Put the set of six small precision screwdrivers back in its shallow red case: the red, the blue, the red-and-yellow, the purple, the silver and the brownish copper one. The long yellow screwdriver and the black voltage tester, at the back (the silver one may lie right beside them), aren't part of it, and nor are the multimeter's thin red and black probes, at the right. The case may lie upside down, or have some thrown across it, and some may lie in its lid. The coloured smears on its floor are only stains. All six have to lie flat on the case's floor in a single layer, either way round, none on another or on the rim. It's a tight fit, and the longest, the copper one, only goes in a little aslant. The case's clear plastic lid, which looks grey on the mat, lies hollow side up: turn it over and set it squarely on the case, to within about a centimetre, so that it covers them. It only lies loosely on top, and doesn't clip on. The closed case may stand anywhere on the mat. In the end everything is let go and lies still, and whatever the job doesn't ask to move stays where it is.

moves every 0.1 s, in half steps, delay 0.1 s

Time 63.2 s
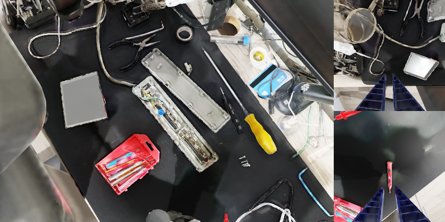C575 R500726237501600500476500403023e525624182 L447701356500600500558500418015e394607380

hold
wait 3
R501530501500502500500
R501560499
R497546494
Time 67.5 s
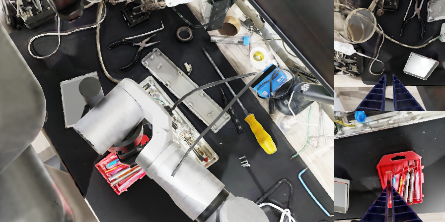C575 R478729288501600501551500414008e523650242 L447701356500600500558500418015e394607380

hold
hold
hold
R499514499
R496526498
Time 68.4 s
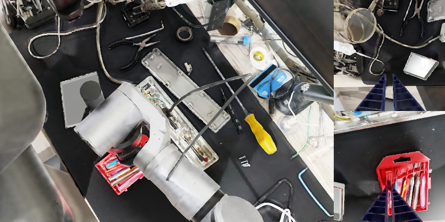C575 R477735288501600501553500415009e522652242 L447701356500600500558500418015e394607380

hold
hold
hold
hold
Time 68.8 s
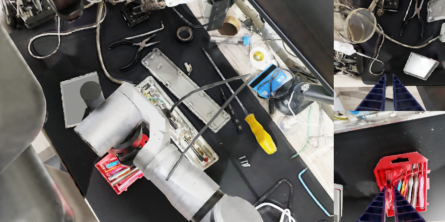C575 R477735287501600501553500415015e522652242 L447701356500600500558500418015e394607380

hold
R500478500
R499458499
R490430495500500503500
R482412489
R487444495
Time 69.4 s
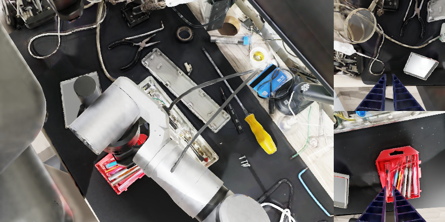C575 R476725286500600499552499415015e523649243 L447701356500600500558500418015e394607380

R497484500
hold
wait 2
R523490481 L502514473500508500500
R544482462 L508526446500514500500
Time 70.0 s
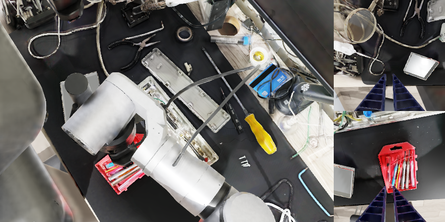C575 R476720285500600500552500415015e525646243 L448702356500600501557500418015e395608380

R552480457500498500500 L505530427497516500500
R548480458e535456443 L505530429499514501500
R551478458e532454440 L504530431499514501500
R554478458500496500500 L507530431499514501500
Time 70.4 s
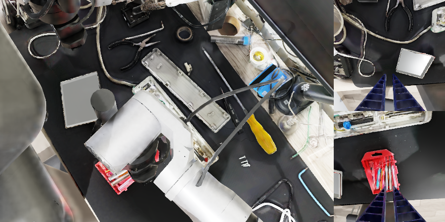C575 R486716277500600500553500415015e532640232 L449708343500600500549500413015e403616381

R529486476 L503516459499510501500
R528488474 L503516459500510500505
R541482465 L506524448501512499505
R552480457 L505530429497516500500
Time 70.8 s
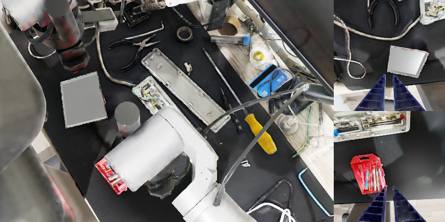C575 R495713270500600500555500416015e535633222 L451712333500600501542500409017e411625380

R529488476 L503518459499508501500e527544485
R529488476500498500500 L501518460500508500500e529546481
R541482465 L509524445500510500500
R552480457 L505530429499514501500
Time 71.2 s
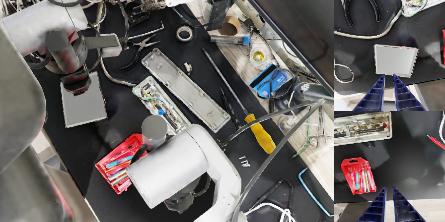C575 R503710263500600500556500417015e536627211 L452717322501600500535500406019e419635377

R529488476 L504518463500508500500
R529488476 L503518462500508500500
R541482465501498501500 L506524448501510501500
R550482459 L505526438499514501500
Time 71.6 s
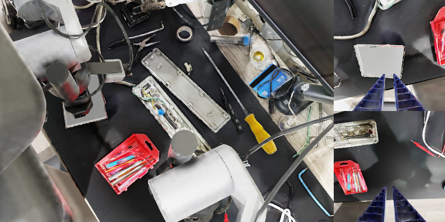C575 R511706257500600500556500417015e535620201 L453721312500600500529500404019e427643371

R533488474 L507518463500508500500
R526490481 L502508487
R526490481e488490476
R528492480500500500500e489490477 Le514484503
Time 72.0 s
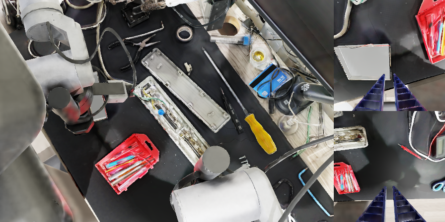C575 R518704251500600500557500418015e532614193 L454724305500600499524499403019e433647366

R519494482 Le517482503
R516494488
R513494491
R512496492
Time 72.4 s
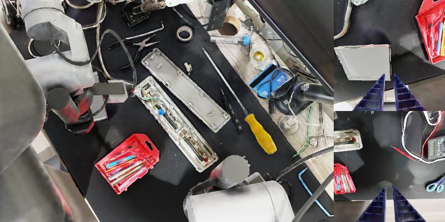C575 R522702248500600500557500418015e530611190 L454724305500600500524500403019e435646366

R509498492
R509498492
R509496492
R510496493 Le511488500
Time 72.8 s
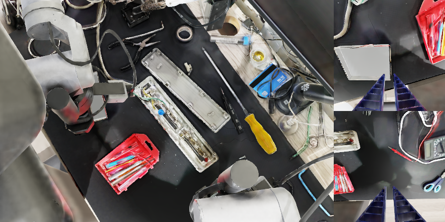C575 R524702246500600500557500418015e530610188 L454724305500600500524500403019e435645366

R506498497 Le510488502
hold
hold
hold
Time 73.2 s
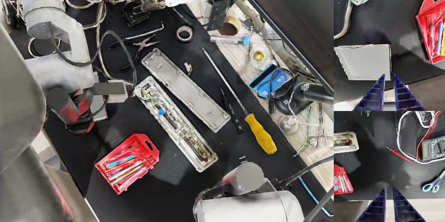C575 R525701246500600500557500418015e529609188 L454724305500600500524500403019e436645366

L500530497
L500560494500496500500
L495554491
L496534496
L500524497
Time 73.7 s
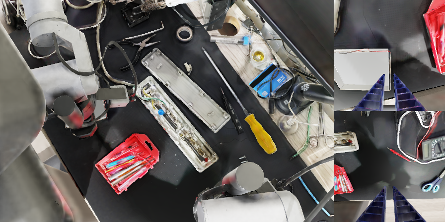C575 R525701246500600500557500418015e529609187 L454733305500600500526500403019e435648365

R494498514508502509507 L499514499500500500481
R489496527518504519507 L499504496500500500481
R493496525516506518511 L502470496499500499493
R496496520512508516508 L502440496
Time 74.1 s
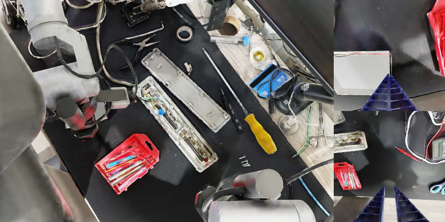C575 R523701249491599508555512417023e528608186 L454734305500600500526500403002e434649364

R494496520512506516500 L507426499e505476512
R500498511507504507500 L506454497e503486509
R497498514510504510508 L518456499491506487500
R492496524515504516507 L528444501485510478500
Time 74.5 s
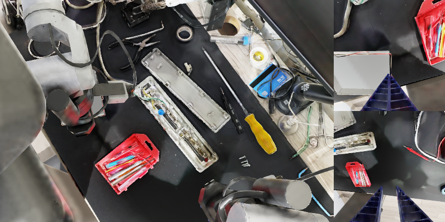C575 R521700253482597516550523417030e527608185 L455723305502600498525498403002e434645367

R498498518511506512500 L527450500488508481500
R495498521514506515508 L531458498485508478500
R489496529519506520508 L538456500481512474500
R490496531519508523512 L540456501480512470500
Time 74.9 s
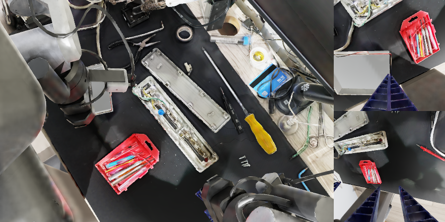C575 R519699258471592528543538418040e527609184 L461714305517598487517484403002e427637374

R489496532519508523508 L538458497480512470500
R489496532520510522511 L530460497478512471500
R489496532520508522508 L528462495478512471500
R489496532519508523511 L520466495480510472500e420472509
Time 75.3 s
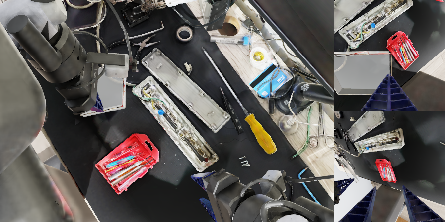C575 R517697265458580543531557424054e526614183 L469705305535588470502467406002e411628379

R489496532519508523508 L517468492480510472500e423478503
R488496531519508523511 L513470491478510471500
R488496531519508523508 L512472492478510471500
R488496531519508523512 L509476495480510472500
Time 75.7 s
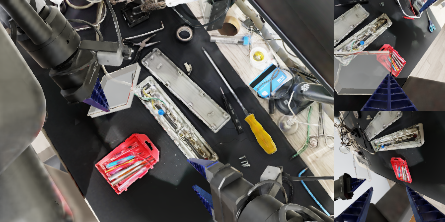C575 R514696272449565556515571432068e526621184 L473698303550573453485454412002e397623380

R488496531519508523508 L506476492480510472500
R488496531519506523511e488560508 L505478490478510474500
R489496532520506522508e485562511 L503478492478510474500
R489494535522508523511 L506478495480510472500
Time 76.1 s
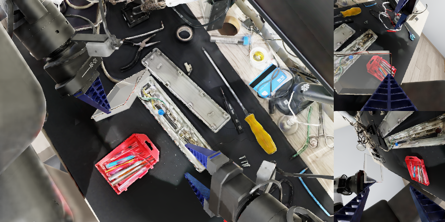C575 R511695279442547567499582442082e525632186 L474692300559552438467446423002e393617380

R489494532519508523508 L503480494483510472500
R485496533519508523511 L500480492483514472500
R485496536519508523507 L502480490480512472500
R477496543520508525508 L505480490480512472500e507544499
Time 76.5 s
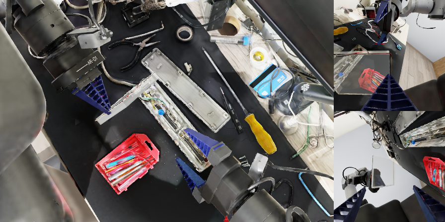C575 R509693286440526576482588456096e522643190 L475687298562530427449445434002e401614381

R474496546519508520505 L502482490480512475500e499550496
R481498529512504513500 L506488497488506484500
R484498523508502509500 L503492497493504490500
R485500525507502507500 L500490494493504490500
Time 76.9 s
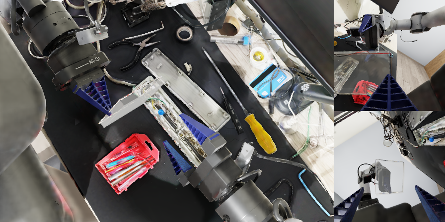C575 R504692294441510580469589466102e518652194 L476683297560512421437447444002e403622381

R482500525505502506500 L500492494492504491500e490526495
R485500519504502504500 L500494494493504493500e485526495
R485498514504500504500 L503492497495502494500
R487498512504500504500 L502492496496502496500
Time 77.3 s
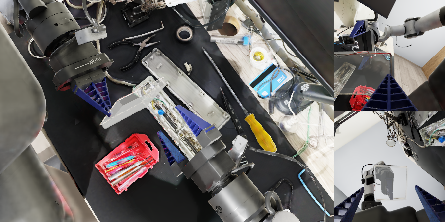C575 R502692298443505582465589470102e516656197 L476682296559505419432449447002e402626380

R490500510 L500494497496502496500
R490502510503500503500 L500496497496502496500
R490500510e490516510 L500496497497502497500
R490500510503500503500 L500494494497502497500e492514497
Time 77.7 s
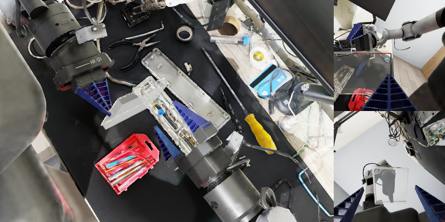C575 R500692300443502582463588472102e515657198 L476681296558502419431449449002e402627380

R494498508 L499494496e492514497
R496500504
hold
hold
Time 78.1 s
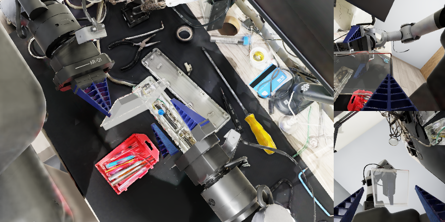C575 R499692301443500582461588473102e514659199 L476681296558501418430450450002e401628380

hold
R487502512
R479502522501498501500
R475500523
R482502519
R485502514
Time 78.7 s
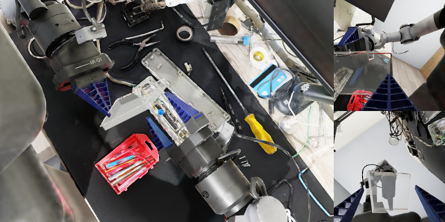C575 R496693305443499582461588473102e513661201 L476681296558500418430449450002e401628380

R490500507
R491500508
R490498510
R490498510
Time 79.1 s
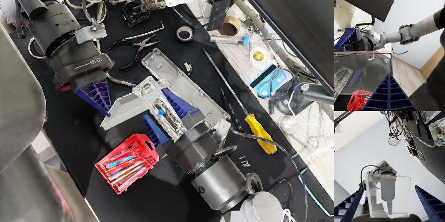C575 R495693307443500582461588473102e513662202 L476681296558500418430450450002e401628380

R490498510
R490498510
R491498508
R496500504500498500460
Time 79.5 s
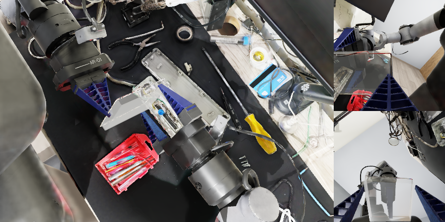C575 R493693309443499582461588473102e513662203 L476681296558500418430450450002e401628380

R496500501500500500460
R497500500499500501460
R499500499500500500460
R499498499500498500460
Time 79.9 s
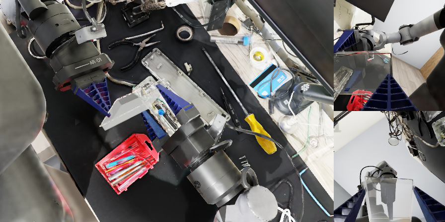C575 R493693310443499582461588473093e513662203 L476681296558500418430449450002e401628380

hold
hold
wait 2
L501502499499500499516
L501502499499500499516
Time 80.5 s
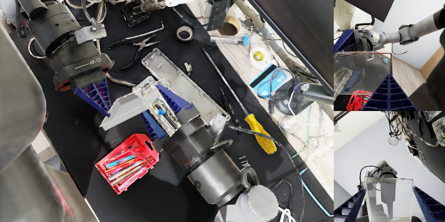C575 R493693309442499582461588473093e513662203 L476681296557500418429450450003e401628380

L500502503500500500511
hold
hold
hold
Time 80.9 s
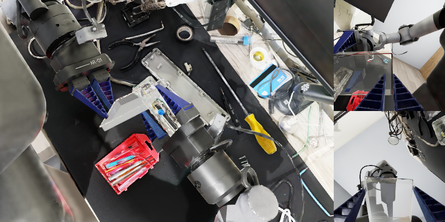C575 R493693309442499581461588473093e513662203 L476681296557500418429450450016e401628380

hold
L482500525
L466500548
L467504553
R499508496493498490490 L467504553
R496514490485494481490 L461502558
